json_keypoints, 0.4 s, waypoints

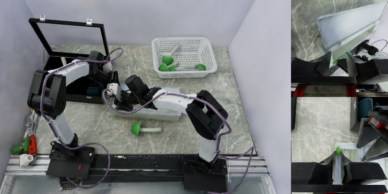R 221 120 99, 1 81 -59, 100 2 4, 12. L 294 130 102, 5 -66 -75, 1 -75 66, 43. Camera -191 -28 939, 50 2 -87, 8 -100 2
{"right": {"points": [220.6, 22.8, 170.4, 205.6, 119.2, 98.7, 237.2, 119.9, 100.1]}, "left": {"points": [287.4, 209.8, 191.5, 294.4, 106.7, 122.8, 293.5, 154.1, 80.7]}}

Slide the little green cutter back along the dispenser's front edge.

{"right": {"points": [220.8, 36.9, 169.9, 214.0, 135.1, 100.5, 234.0, 135.3, 101.8]}, "left": {"points": [290.4, 211.1, 181.9, 298.5, 110.7, 109.2, 297.8, 160.7, 68.6]}}
